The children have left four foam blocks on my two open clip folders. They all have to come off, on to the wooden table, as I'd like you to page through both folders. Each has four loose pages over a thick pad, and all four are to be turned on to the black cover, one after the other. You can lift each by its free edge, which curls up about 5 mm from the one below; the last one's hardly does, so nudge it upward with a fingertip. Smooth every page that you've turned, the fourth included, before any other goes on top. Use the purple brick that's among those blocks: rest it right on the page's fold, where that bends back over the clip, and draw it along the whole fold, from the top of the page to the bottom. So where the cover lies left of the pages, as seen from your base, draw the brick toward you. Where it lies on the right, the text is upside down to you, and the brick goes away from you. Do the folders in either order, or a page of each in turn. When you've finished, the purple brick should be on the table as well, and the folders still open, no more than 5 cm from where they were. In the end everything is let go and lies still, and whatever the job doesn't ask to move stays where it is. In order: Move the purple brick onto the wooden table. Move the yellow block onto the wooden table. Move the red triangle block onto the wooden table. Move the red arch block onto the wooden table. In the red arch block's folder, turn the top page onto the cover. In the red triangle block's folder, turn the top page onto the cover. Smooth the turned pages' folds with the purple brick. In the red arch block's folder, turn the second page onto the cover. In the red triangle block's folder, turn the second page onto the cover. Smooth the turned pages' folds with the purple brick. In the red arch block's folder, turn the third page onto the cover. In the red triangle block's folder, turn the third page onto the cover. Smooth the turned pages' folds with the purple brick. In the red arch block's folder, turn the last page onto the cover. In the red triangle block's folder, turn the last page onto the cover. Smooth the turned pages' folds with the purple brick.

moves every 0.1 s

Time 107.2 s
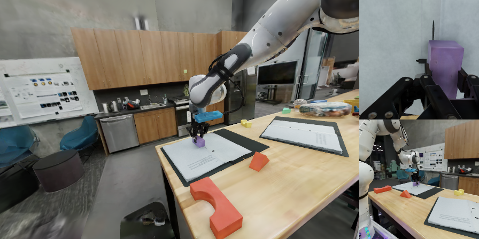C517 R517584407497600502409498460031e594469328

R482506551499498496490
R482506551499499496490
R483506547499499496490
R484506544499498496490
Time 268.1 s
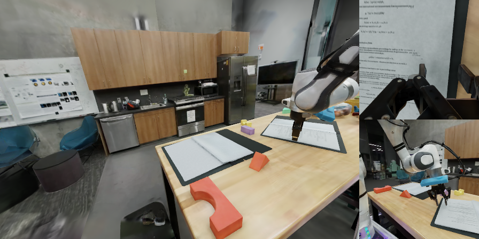C517 R646587398516597517429524434045e629452298

R503510507
R503508507
R504507508
R503506508
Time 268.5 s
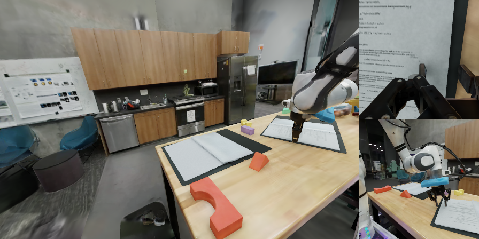C517 R646589398515598516429522433045e629452299

R503505508
R503504509
R503504509
R503504508
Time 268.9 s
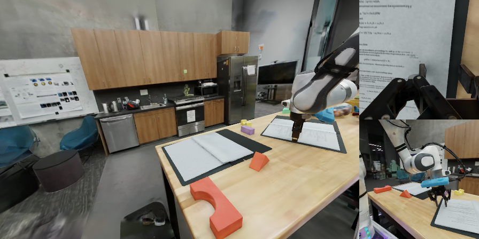C517 R646589398515598516429522433045e629453300

R502504507
R499504503
R496503499
R493501494
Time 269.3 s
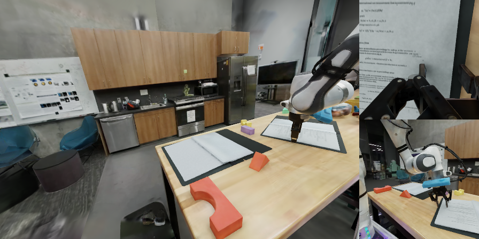C517 R647590399516598515429522433045e629453302

R489501490
R487501487
R485501484
R484501482
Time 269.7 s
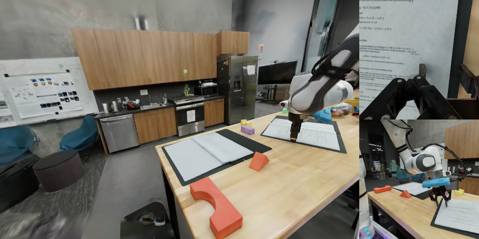C517 R645590399516598515430522432045e628453302

R486501483
R487500482
R488499483
R488499483
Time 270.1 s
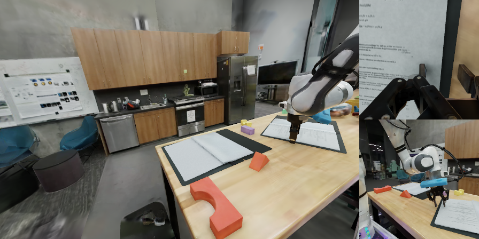C517 R643590397515598515430521432045e628453301

R489498483
R490498484
R492498485
R493498487
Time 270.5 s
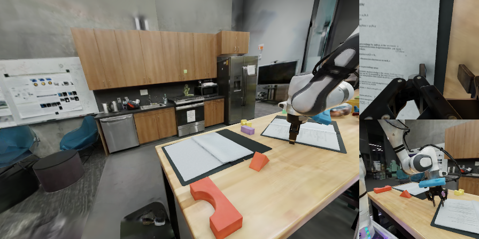C517 R641590396515598515430521432045e628452299

R495498488
R495498488
R496498488
R496498488
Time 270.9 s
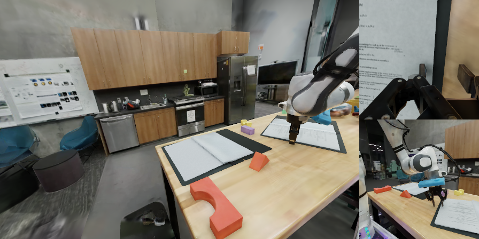C517 R641590395515598515430522432045e628452299

R496498490
R498498492
R500498496
R502498500
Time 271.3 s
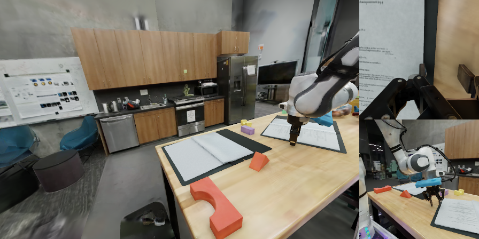C517 R639590392515598515429522433045e628452296

R503499502
R504499503
R503499503
R502500503
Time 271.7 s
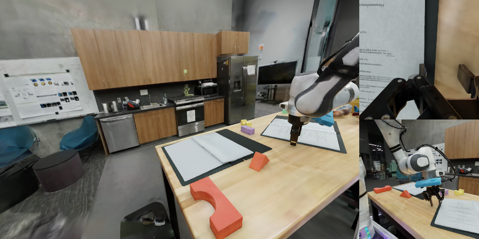C517 R640590392516598515429522433045e628452296

R501500503
R501500503
R501500503
R501500502
hold
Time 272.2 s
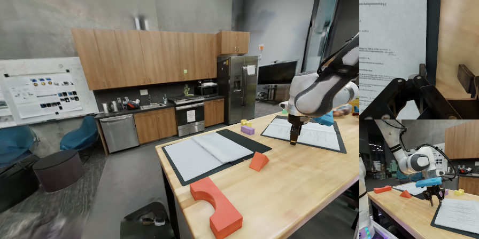C517 R640590393516597516429522433045e628452296

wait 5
R502499504
R504496507
R510495512
R515496516
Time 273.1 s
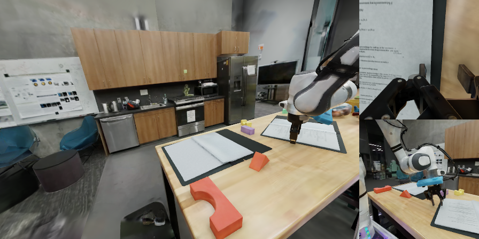C517 R642589395517597516429523434045e628452297

R518499517
R518502517
R513504513
R508506509
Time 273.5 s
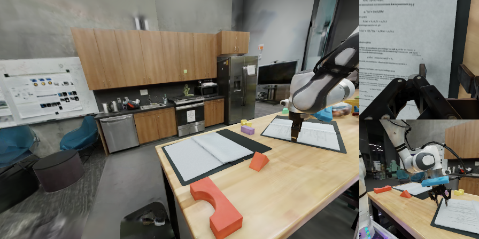C517 R647588399517597515429523434045e629453300

R503506505
R501505503
R500503502
R499502502
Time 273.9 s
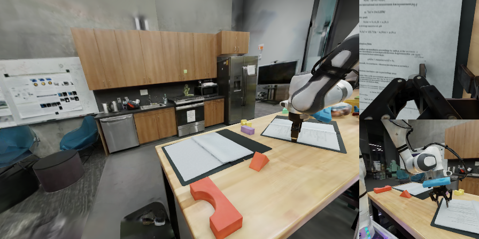C517 R647590400518597514429523433045e629453302

R499502502
R499502502
R499502502
R498502502
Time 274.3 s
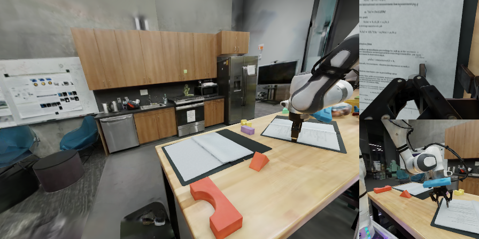C517 R648590400516598515429522433045e629453303

R497503501
R497503500
R494503497
R492503494
R489503491
R485503487
R482503485
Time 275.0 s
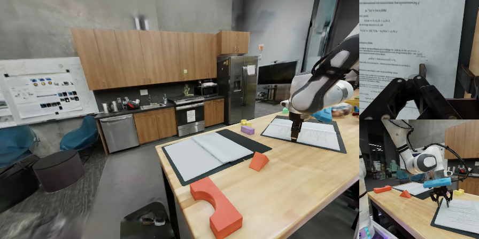C517 R647590400516597516429522433045e629453303

R480503483
R480503481
R480503481
R481503480
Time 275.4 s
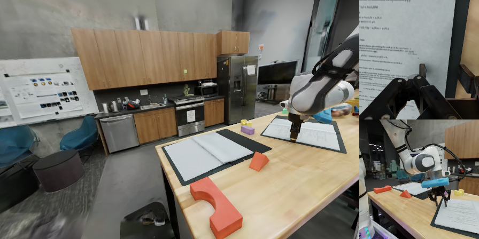C517 R645590398515598516430522432045e628453301

R483502482
R500500500500500500500
hold
hold
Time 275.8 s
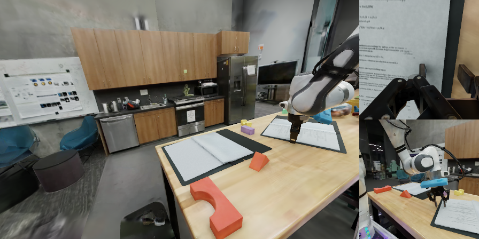C517 R644590398515598516430522432045e628453301

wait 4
R499497500
R499495499501502499500
R501494501
R503493502
R506494504
R509495506
